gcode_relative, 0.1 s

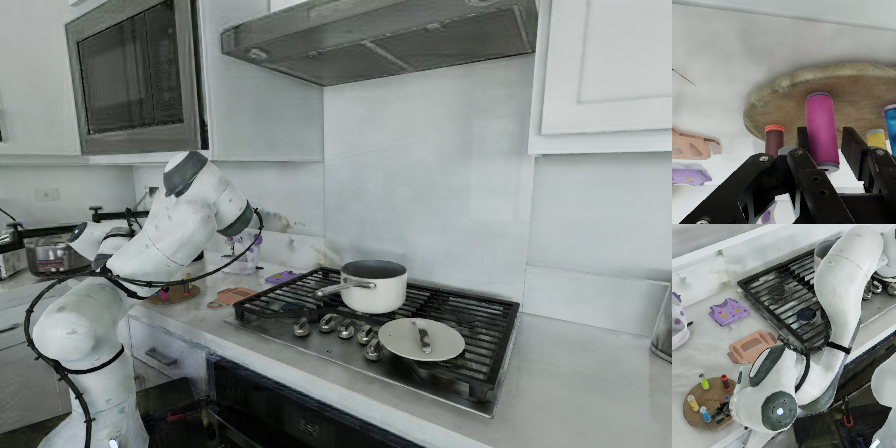R 476 -171 51, 36 -59 -72, 85 52 0, 28. Camera -811 -56 465, 82 -54 -17, -55 -84 -1

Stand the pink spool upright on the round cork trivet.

G91 G1 X0.0 Y0.0 Z0.0 A-0.1 B0.0 C-0.3 S41.6
